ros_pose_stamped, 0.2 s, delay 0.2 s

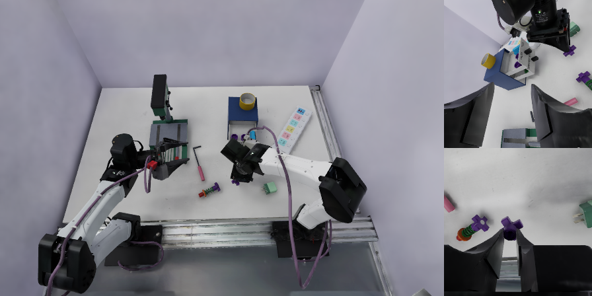R 195 -84 87, 38 6 -92, -22 -96 -15, 18. L 222 103 245, 13 -99 -6, -69 -5 -72, 55. Camera -184 -2 954, 51 -2 -86, -3 -100 1
right_pose: {position: {x: 0.1949, y: -0.0843, z: 0.0868}, orientation: {x: -0.973, y: 0.124, z: -0.186, w: 0.054}}
right_gripper: {position: 0.0183}
left_pose: {position: {x: 0.2217, y: 0.1034, z: 0.2449}, orientation: {x: 0.316, y: -0.656, z: 0.651, w: 0.214}}
left_gripper: {position: 0.0555}

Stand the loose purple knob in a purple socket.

right_pose: {position: {x: 0.2055, y: -0.0508, z: 0.1488}, orientation: {x: -0.963, y: 0.073, z: -0.104, w: 0.238}}
right_gripper: {position: 0.0000}
left_pose: {position: {x: 0.2160, y: 0.0874, z: 0.2505}, orientation: {x: 0.137, y: -0.689, z: 0.703, w: 0.110}}
left_gripper: {position: 0.0563}
